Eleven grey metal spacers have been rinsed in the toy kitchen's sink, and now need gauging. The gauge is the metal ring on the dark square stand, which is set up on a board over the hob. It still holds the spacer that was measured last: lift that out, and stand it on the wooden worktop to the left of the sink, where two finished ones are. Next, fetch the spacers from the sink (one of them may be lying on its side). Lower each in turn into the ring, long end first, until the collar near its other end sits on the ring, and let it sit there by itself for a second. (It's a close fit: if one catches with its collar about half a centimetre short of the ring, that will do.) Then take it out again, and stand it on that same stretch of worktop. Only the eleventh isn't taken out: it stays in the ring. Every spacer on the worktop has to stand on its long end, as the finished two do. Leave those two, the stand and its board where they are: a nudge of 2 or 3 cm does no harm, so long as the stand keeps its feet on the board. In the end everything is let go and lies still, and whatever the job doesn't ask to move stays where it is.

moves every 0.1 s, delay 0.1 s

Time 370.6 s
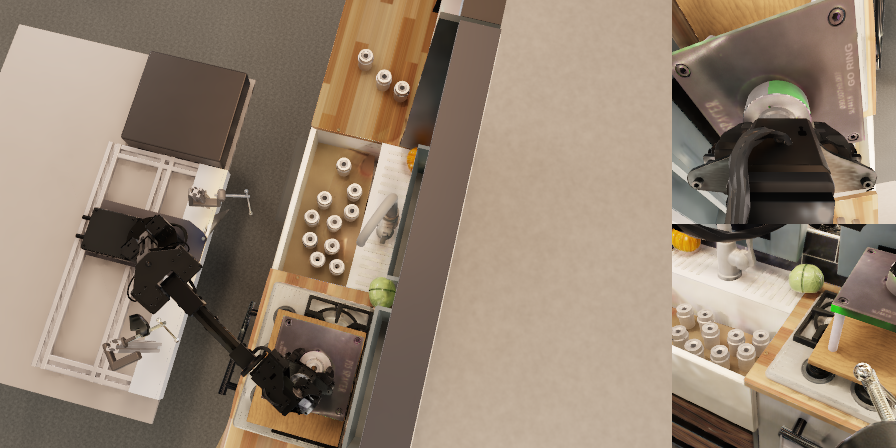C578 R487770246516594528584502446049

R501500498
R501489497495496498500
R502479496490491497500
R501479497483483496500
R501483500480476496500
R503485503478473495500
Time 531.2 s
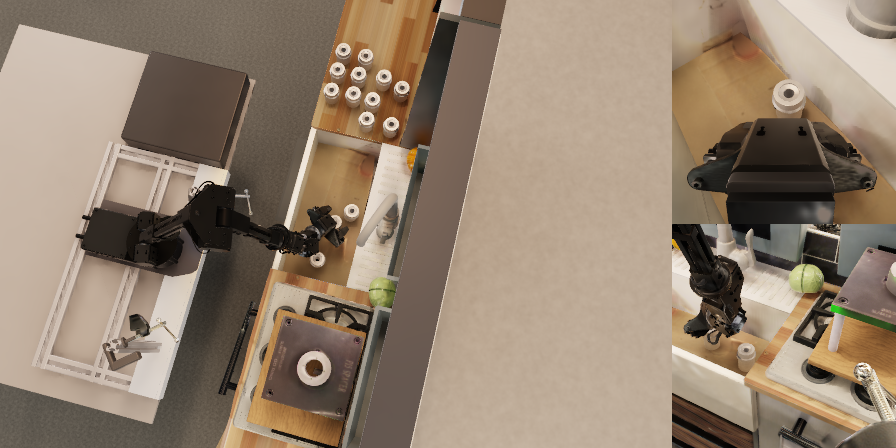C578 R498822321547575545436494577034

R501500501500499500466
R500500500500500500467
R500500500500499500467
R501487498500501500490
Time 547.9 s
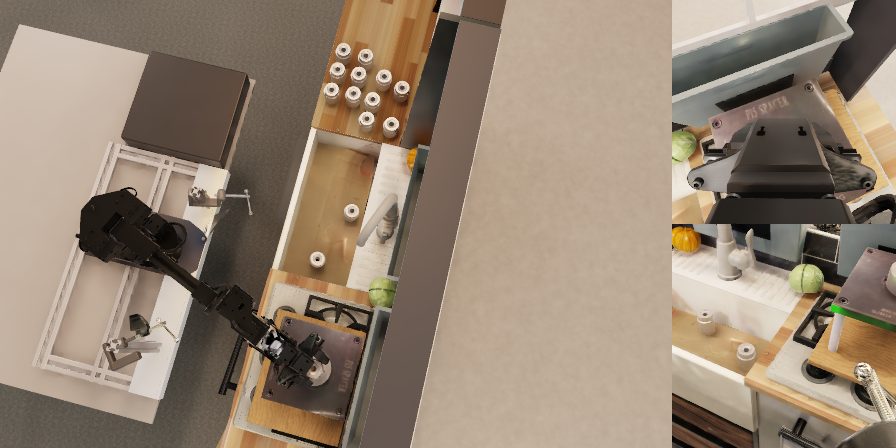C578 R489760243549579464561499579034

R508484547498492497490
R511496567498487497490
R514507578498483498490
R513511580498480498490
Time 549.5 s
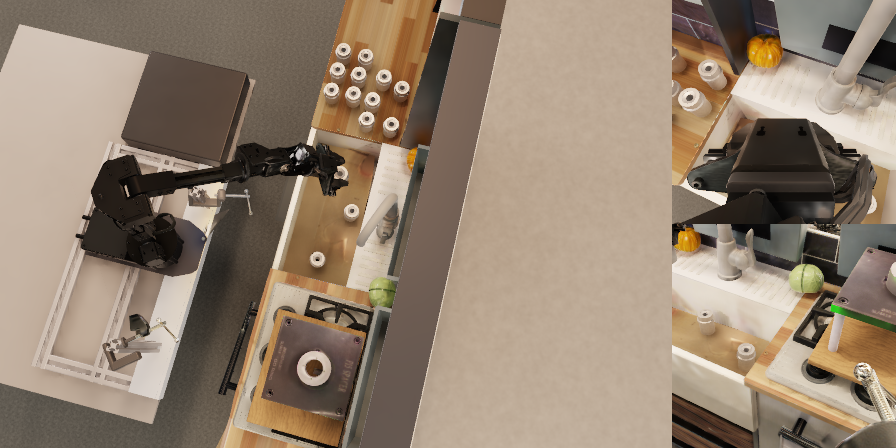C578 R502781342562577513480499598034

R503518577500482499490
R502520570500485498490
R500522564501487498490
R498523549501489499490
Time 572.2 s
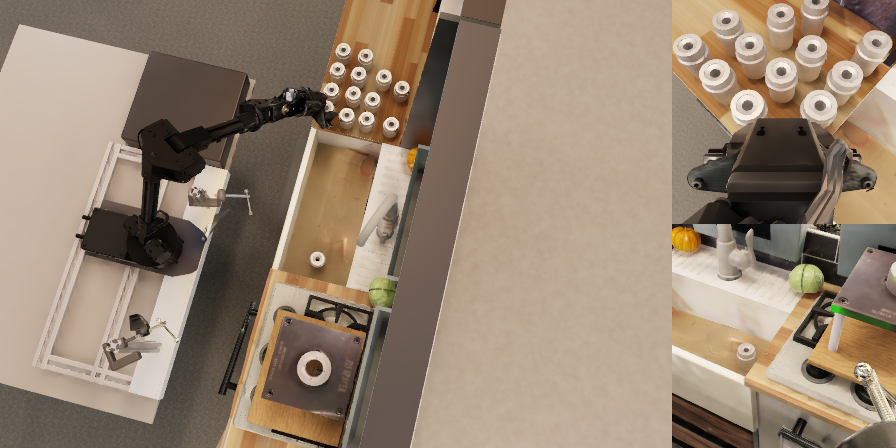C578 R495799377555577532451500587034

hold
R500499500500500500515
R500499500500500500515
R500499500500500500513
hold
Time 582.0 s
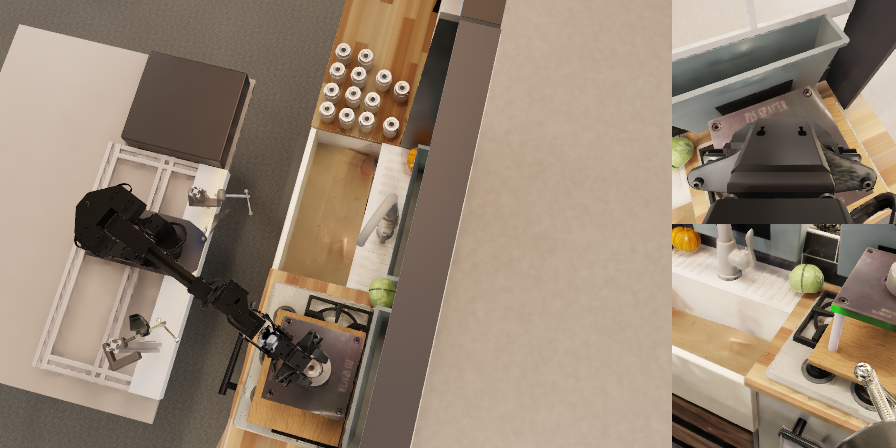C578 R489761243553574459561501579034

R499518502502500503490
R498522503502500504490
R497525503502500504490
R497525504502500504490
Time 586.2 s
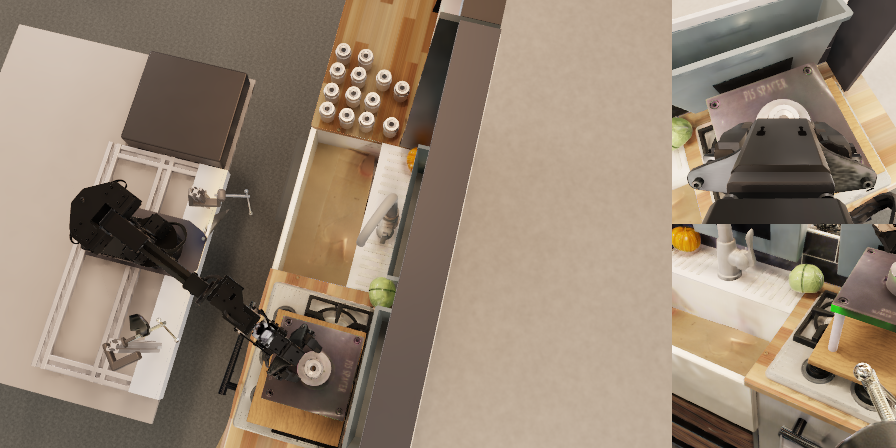C578 R483761247549578461561501579049

R491471509496500494500
R497477504496500495500
R501480501496500495500
R503482500496500494500
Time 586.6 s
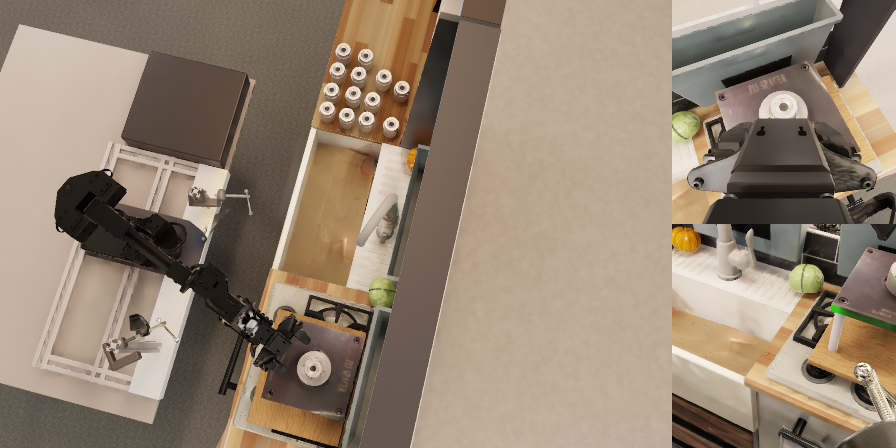C578 R480758250549578461561501579049

R503482500496500494500
R503481500496500494500
R503482500496500495500
R502486499497500496500
R502491499498500497500
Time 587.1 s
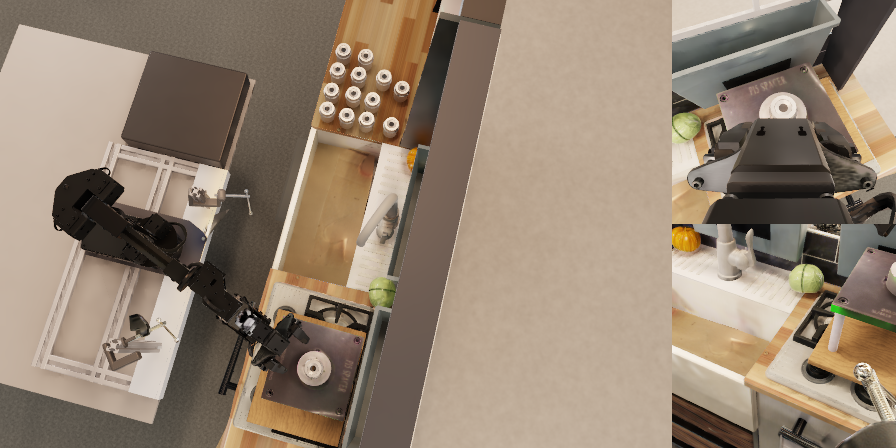C578 R480757250550577460561501579049

R502493499
R502496500
hold
hold
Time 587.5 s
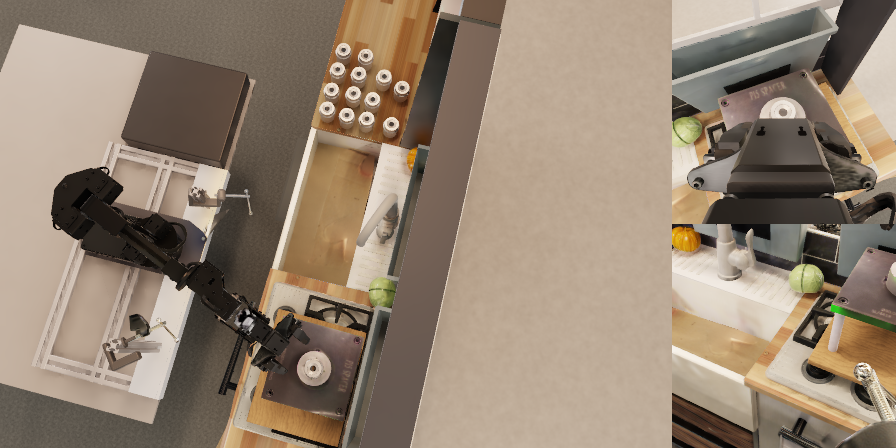C578 R480755250551576459561501579049

hold
hold
hold
hold
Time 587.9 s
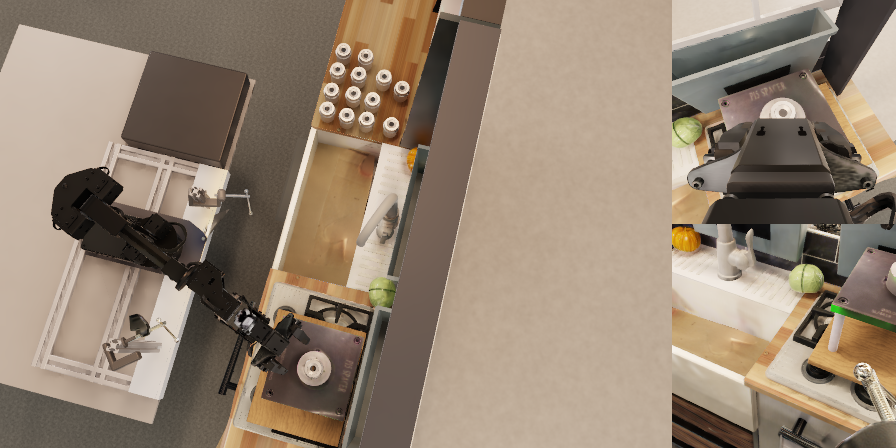C578 R480755250551575459561501579049

hold
hold
hold
hold
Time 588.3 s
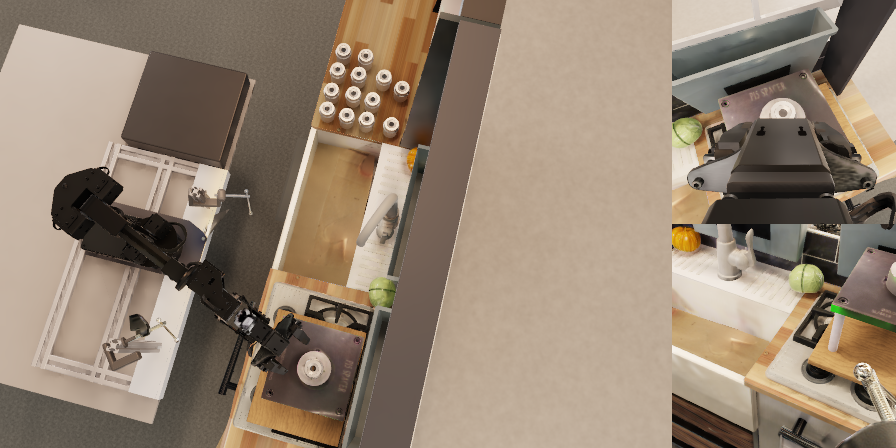C578 R480755249551575459561501579049

hold
hold
hold
hold
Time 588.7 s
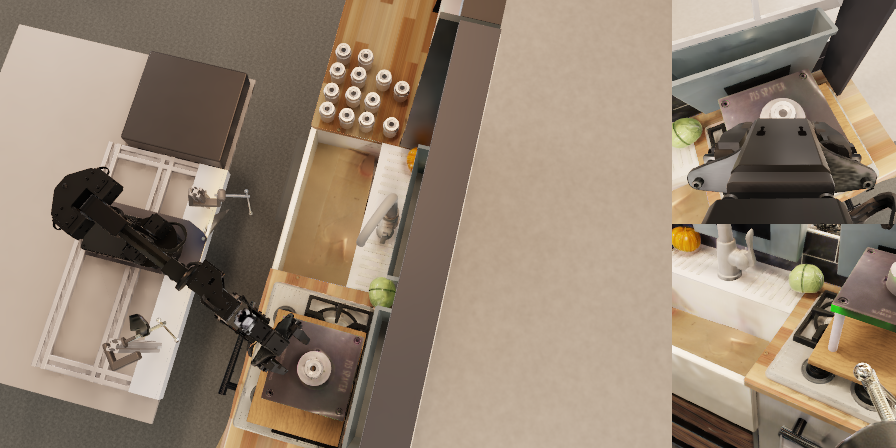C578 R480755249551575459561501579049

done
